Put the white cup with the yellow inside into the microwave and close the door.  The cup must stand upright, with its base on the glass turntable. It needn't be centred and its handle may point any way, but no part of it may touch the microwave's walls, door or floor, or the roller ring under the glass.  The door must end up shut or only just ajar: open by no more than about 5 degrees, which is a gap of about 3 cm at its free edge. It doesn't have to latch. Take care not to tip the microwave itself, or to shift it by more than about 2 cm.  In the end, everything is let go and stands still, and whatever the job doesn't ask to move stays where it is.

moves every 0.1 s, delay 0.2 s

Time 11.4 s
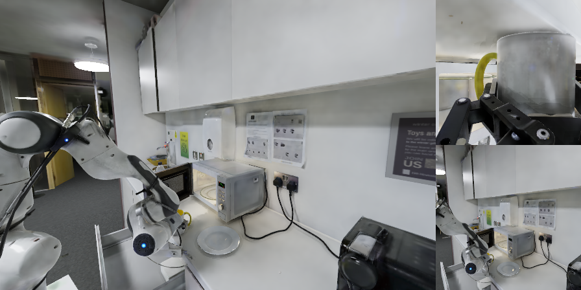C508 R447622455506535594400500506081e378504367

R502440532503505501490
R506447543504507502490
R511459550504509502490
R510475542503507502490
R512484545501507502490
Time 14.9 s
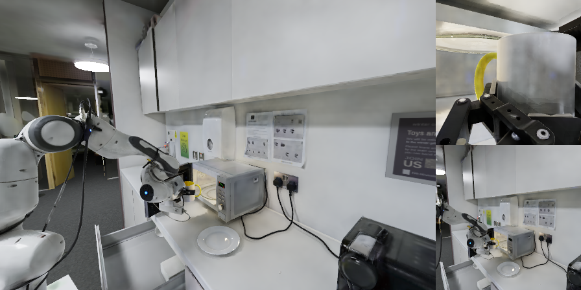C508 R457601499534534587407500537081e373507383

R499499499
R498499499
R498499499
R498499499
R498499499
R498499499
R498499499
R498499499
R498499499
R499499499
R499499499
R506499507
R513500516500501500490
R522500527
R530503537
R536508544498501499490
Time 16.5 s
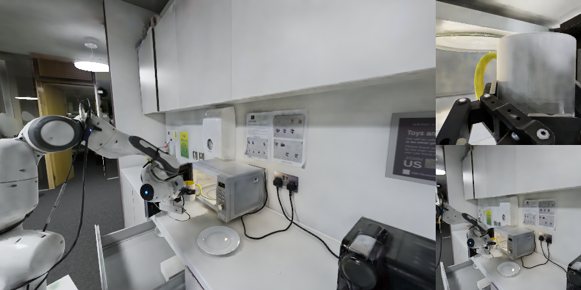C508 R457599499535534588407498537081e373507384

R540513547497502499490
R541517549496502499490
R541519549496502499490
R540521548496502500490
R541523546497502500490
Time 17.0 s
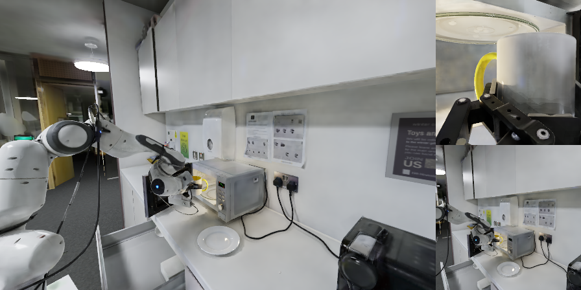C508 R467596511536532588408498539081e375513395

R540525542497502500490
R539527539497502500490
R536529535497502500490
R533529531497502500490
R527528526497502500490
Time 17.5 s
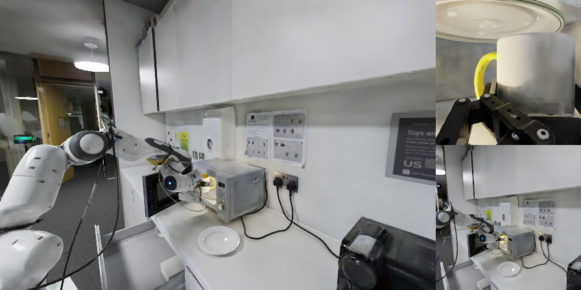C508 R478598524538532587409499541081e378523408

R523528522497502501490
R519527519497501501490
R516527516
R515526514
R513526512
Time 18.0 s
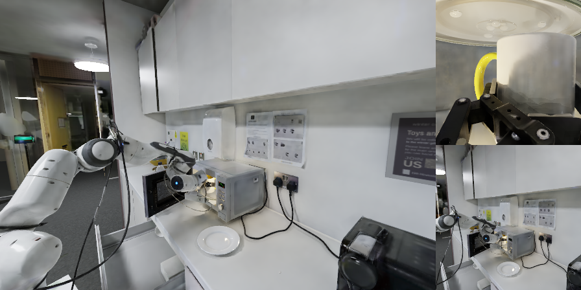C508 R485601530540533586409500543081e382531415

R512527511
R511528510498501501490
R510528509
R509526508
R507523507
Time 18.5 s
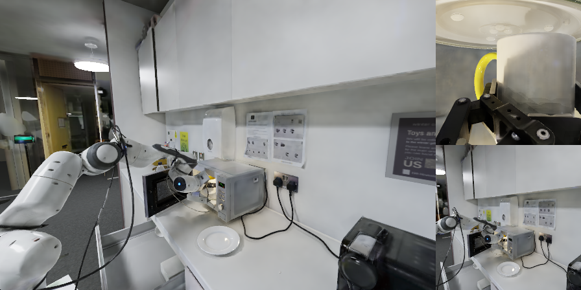C508 R488604533540533585410500543081e383534417

R507521506
R506519505
R506519505
R506520504
R505518504
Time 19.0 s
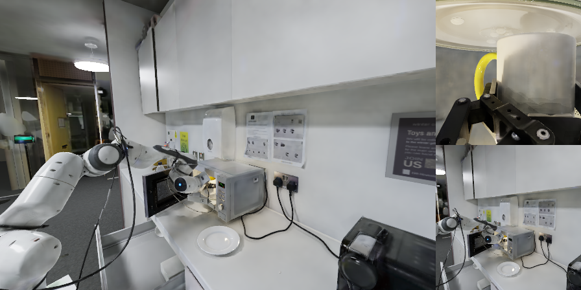C508 R489605533541533585410500543081e384536418

R504514503
R502507503
R500502501
R498502499
R498502499
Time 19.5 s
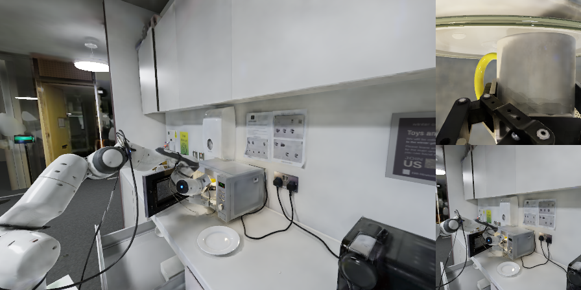C508 R491609535541534585410500543081e386539420

R498502498
R498502498
R498502498
R498502498
R498502498
R498502498
R498502498
R498502498
R498502498
R498502498
R498502498
R498502498
R498502498
R498502498500500500514
R498502498500500500507
R498502498500500500507
hold
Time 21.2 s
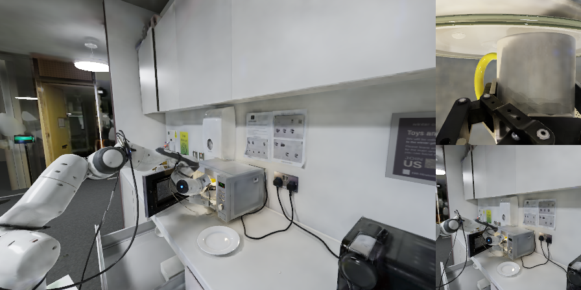C508 R491610535541534585410500544084e386539420

R500493502
R502490503
R502490503
R503492503
R502495502
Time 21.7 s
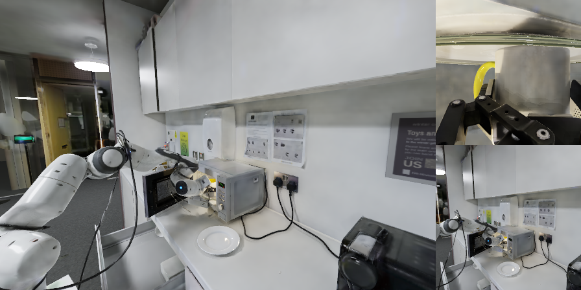C508 R489611534541536584410499544088e385539420

R502498502
R502500502
R500498496
R497496491
R494494485
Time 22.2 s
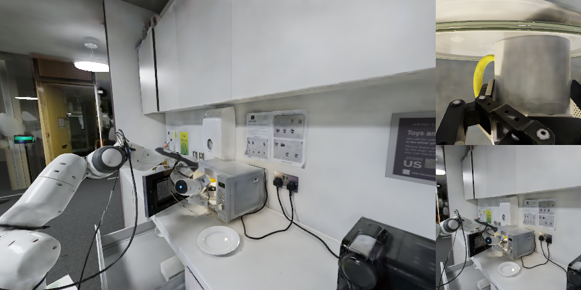C508 R490610534541534584410499544088e385538419

R490493480
R484490472
R479487465499499501500
R475484459497497502500
R471481454495496503500
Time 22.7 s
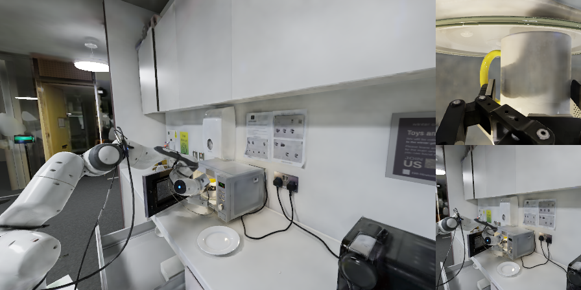C508 R489608530542534584410500544088e384534417

R473483460495495503500
R470481459492495505494
R468480458489495507494
R468479461486497509487
R468477465486498509492
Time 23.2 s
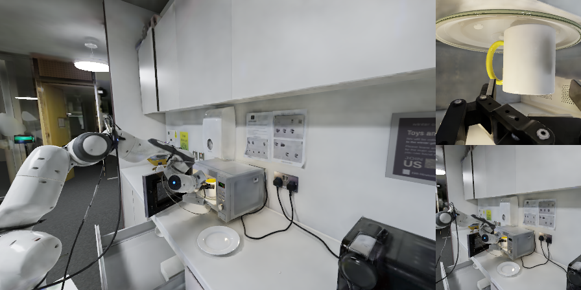C508 R484601517539539583409502541084e380522406

R470477471486500509485
R473479475486501509491
R476482478487502508486
R479484480488503507493
R481485480488503507487
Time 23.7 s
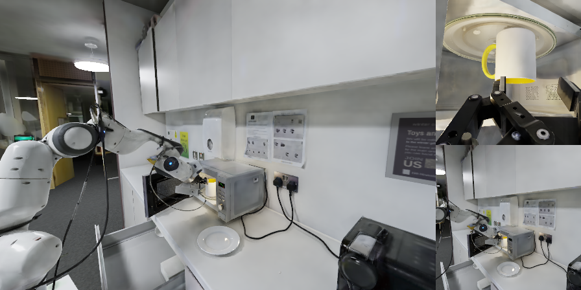C508 R475592507532556576407501538064e376513394

R483485480488504506493
R483483479488504507486
R481482479488503507492
R476480479487503509484
R473477479487504509491
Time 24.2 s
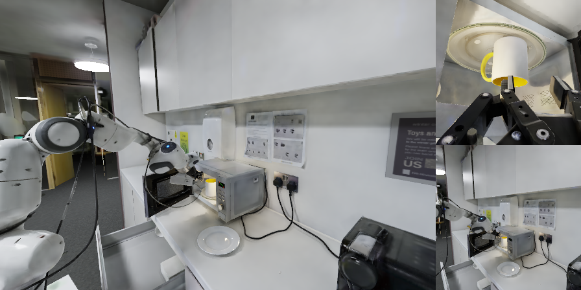C508 R470586502529570565408502539045e374508385

R467473479486505509482
R461470481486506509489
R457470486488508508484
R457470491490509507492
R461473495492510505494
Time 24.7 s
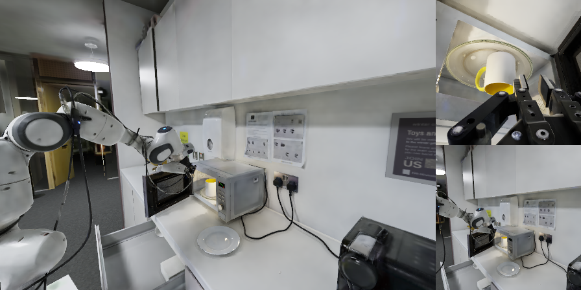C508 R459578496524583551409501541020e373504374

R461476499493510504495
R461478502494511502495
R460478504495511501500
R473483503496510500500
R473483503497510500500
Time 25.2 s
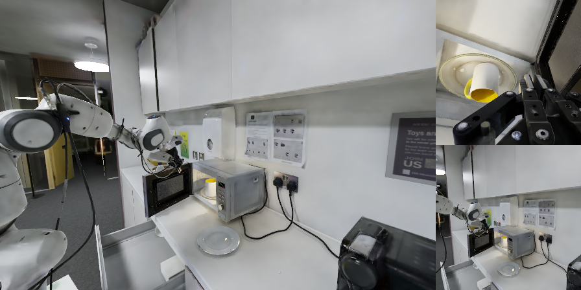C508 R442570496521589541412498548008e372503365

R473482503497511500500
R467480505496511500500
R475483504497509500500
R473484507497509499493
R472487509497510499493
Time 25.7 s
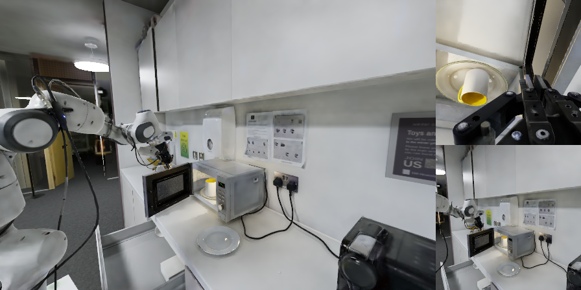C508 R428564498521591537416498554008e370502363

R466488512497510499495
R476490510497508498500
R477496515498507498500
R478503519498507497500
R476508524498507497500
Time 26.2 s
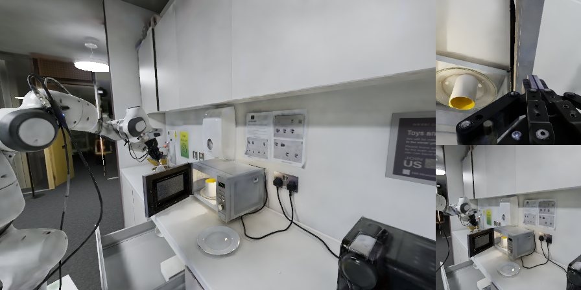C508 R415561501521592534419497558001e368502364

R481519522498506497500
R489526519498506496500
R498528515499506496500
R502525513501505496500
R504518511501505497500
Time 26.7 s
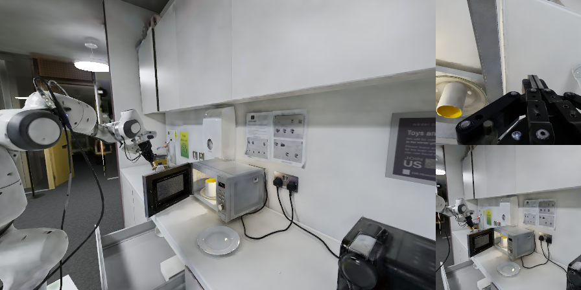C508 R404566506521593531420498560001e366502368

R505515508502504497500
R506513506502504497500
R506512505502504497500
R507512505502504497500
R508512505502504497500
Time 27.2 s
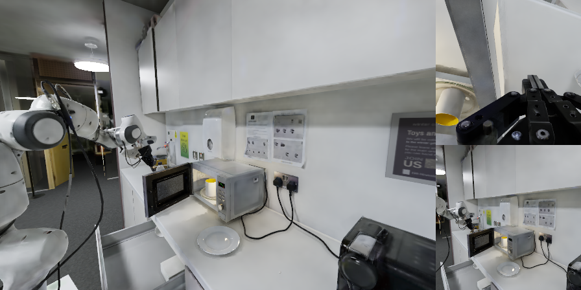C508 R404573508521593530420499560001e366503371

R508512505502504497500
R509512505502504497500
R509509505502504497500
R509506506502504497500
R509504506502504497500
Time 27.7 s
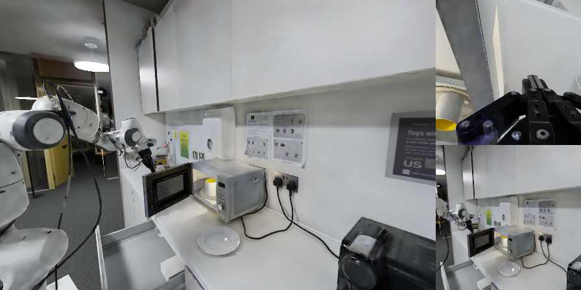C508 R403576507521593531420498560001e366503371

R509502506502504496500
R509502506502504497500
R508502506502504497500
R507503505501504498500
R504502504500503498500
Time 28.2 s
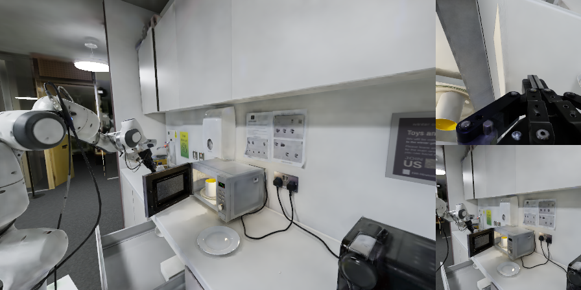C508 R404577508522592531421499561001e366503371

R502501503
R501499502
R500497502
R500497501
R500497501
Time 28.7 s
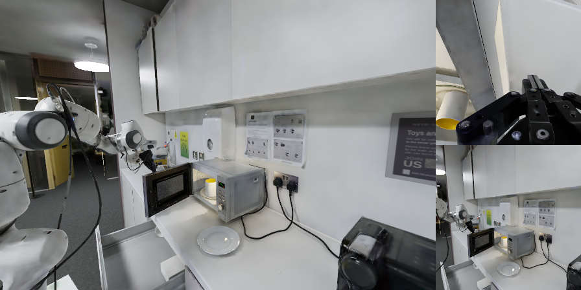C508 R406578508525592531422500563001e366503372

hold
hold
hold
hold
hold
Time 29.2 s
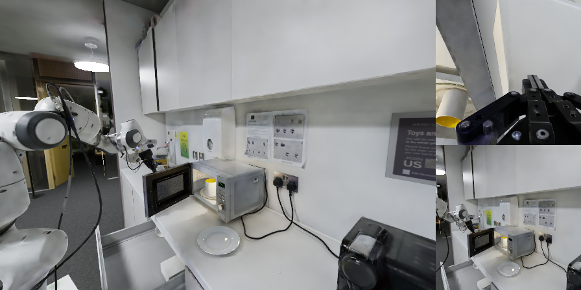C508 R406578509525592531422500563001e366503372

hold
hold
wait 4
R511500492
R521501484501500500500
R533501477
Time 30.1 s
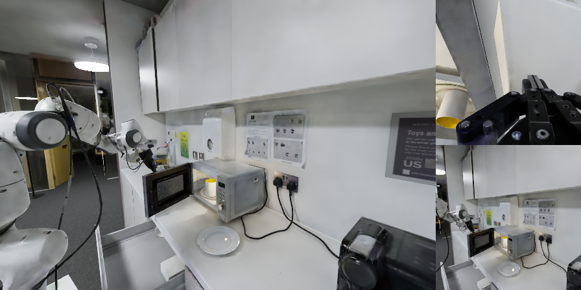C508 R406578509525592531423500563001e366503372

R538501471502499499500
R535500470
R536500470503498499500
R537500471504498499500
R534500475504498499500
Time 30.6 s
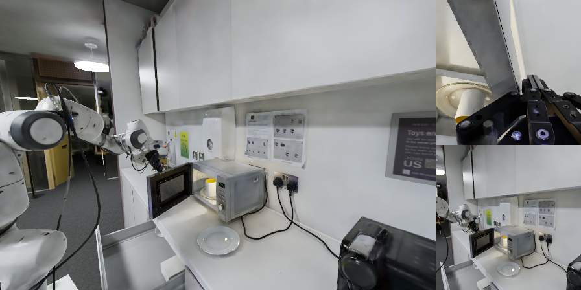C508 R418578503527592529425502566001e367503370

R536500478504498499500
R537500480505498499500
R535501484505498499500
R537501487505498499500
R539501490505498500500
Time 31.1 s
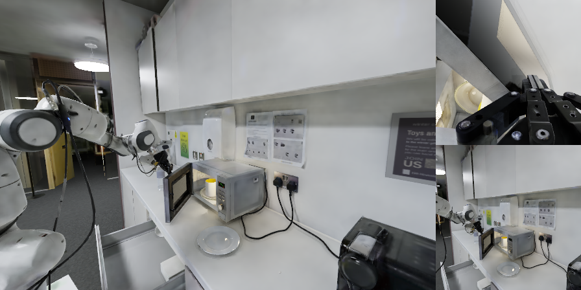C508 R434578495530591529427502568001e369503367

R537502494505498500500
R540503499505499500500
R543503505504499499500
R542502509504499499500
R546501514504499499500
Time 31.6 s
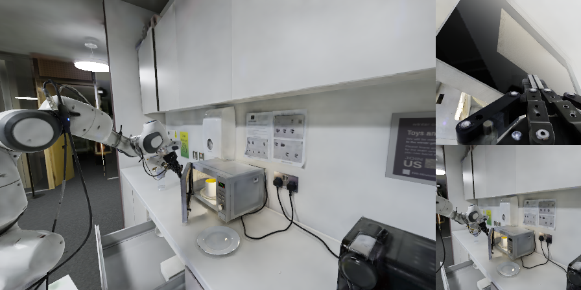C508 R449577490532590531427502569001e371503368

R548501517504500498500
R547500518504500498500
R548500521504500497500
R548500524504500497500
R539499521503499497500
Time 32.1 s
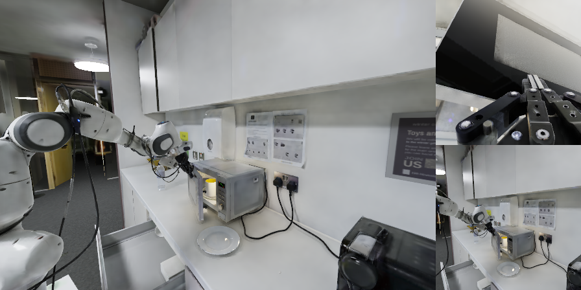C508 R464578492532589532429500570001e373505376

R537499522503499497500
R534498521503499498500
R529497519503499498500
R526497517502499498500
R523497516
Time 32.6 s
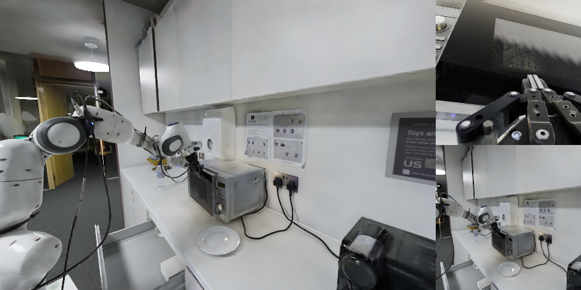C508 R476579498534588533430500571001e377509386

R524497517502499498500
R525497517503499497500
R526497518503498496500
R527497519503498496500
R526497519503499496500
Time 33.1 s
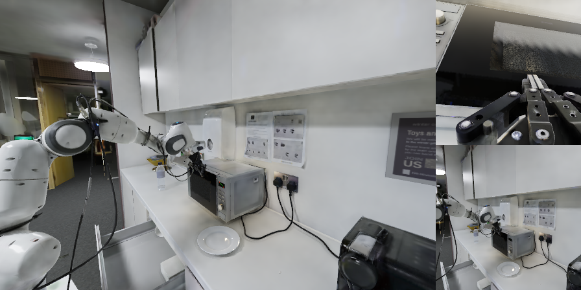C508 R479579499532589532430499571001e378511390

R529496520504499495500
R529496521504499494500
R529497521505499493500
R529497521505499493500
R529497521505499493500
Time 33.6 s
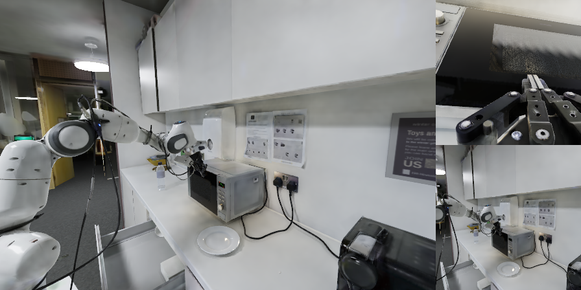C508 R479579500530590531430499571001e379512392

R529497521505499493500
R529497521505499493500
R530497521505499492500
R530497521505499492500
R530497521505499492500
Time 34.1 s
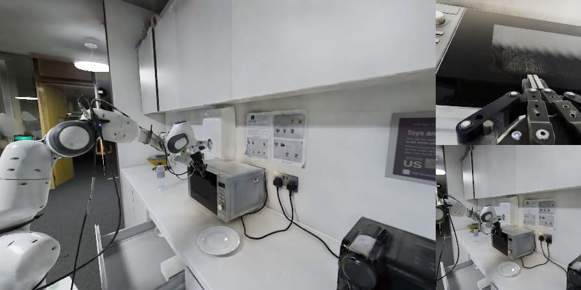C508 R479579500529590531430498571001e379512392

R518496513505499492500
R507496504505499492500
R496491496505499492527
R484486488505499492527
R478483482505500494524
R471479474505500497540
R468478471504500500540
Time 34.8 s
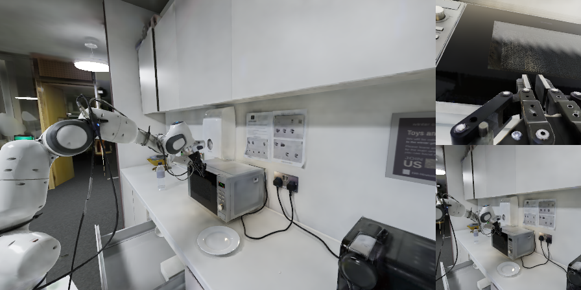C508 R478578500534589532429502570018e378511389

R468480472504500500533
R471484475504500501524
R476491480503500501514
R479494483503500501528
R481496485502500501523
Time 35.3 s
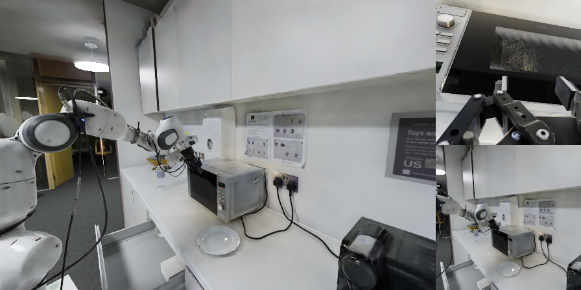C508 R471570493536587533429502571063e374506379

R482496487502500501523
R482496488502499501517
R482496488502499501507
R483496488
R483496487
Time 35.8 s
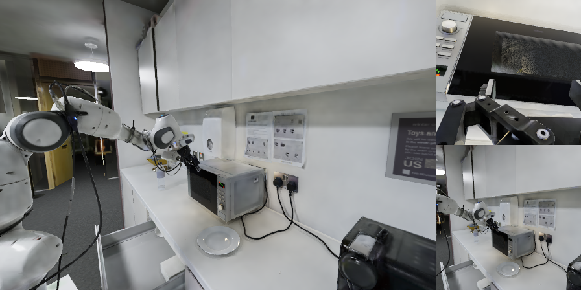C508 R467568490536587534429502571088e373504373

R484497489
R486498490
R488500492
R489501493
R490501494
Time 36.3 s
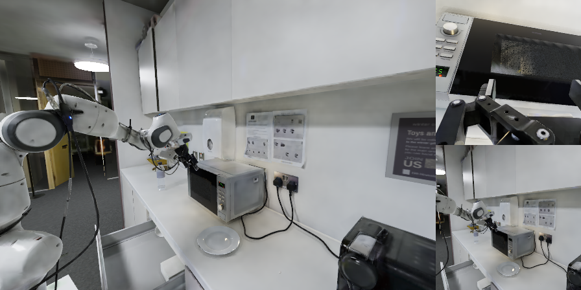C508 R465566489536587534429502570088e372503370

R490501494
R492500494
R495499495
R498499497
hold
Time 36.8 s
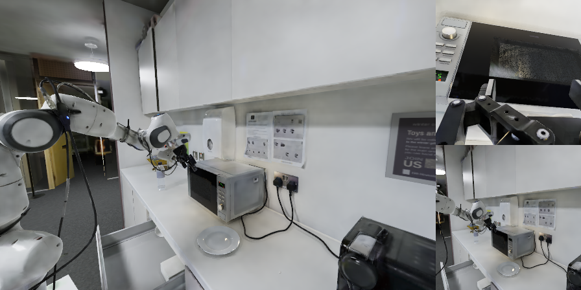C508 R463567488535587535429501570088e372503368

R502500501
R503501502
R503501503
R503500503
R503500503
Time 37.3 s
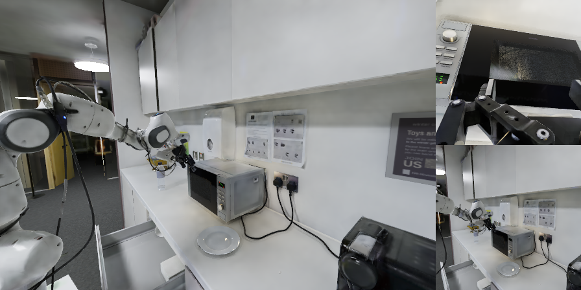C508 R462567486535587535429500570088e372503366

R503500503
R503500503
R503501503
R502501502
R502501502
R502500502
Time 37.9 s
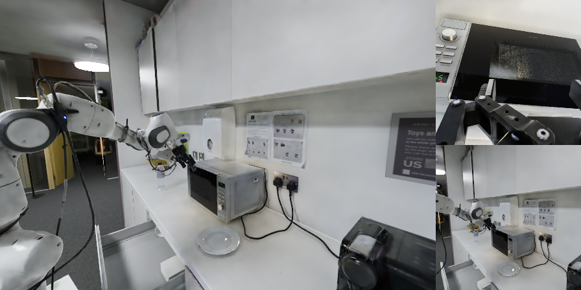C508 R462566487535587536429500570088e372503366

hold
R501499501
R501498501
R501498500
hold
hold
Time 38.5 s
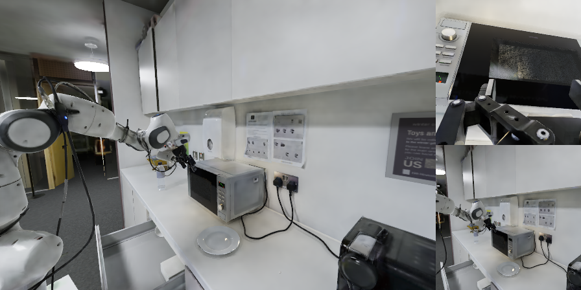C508 R462567487535586536429500570088e372503366

hold
hold
hold
hold
hold
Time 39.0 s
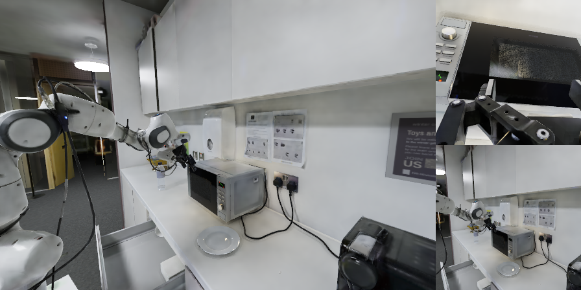C508 R463566487536586536429500570088e372503367

hold
hold
hold
hold
hold
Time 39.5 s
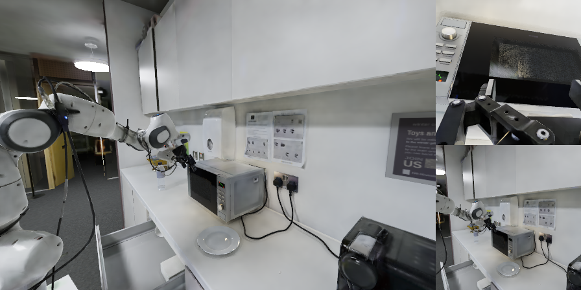C508 R463567487536586536429500570088e372503367

hold
hold
hold
hold
hold
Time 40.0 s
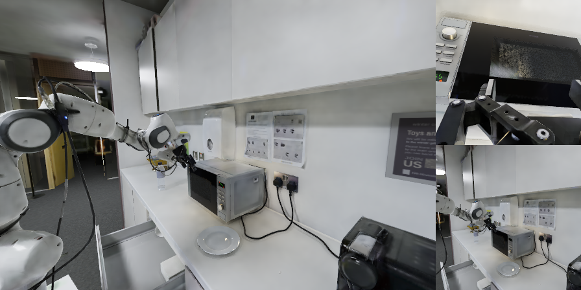C508 R463567487536586536429500570088e372503367

done
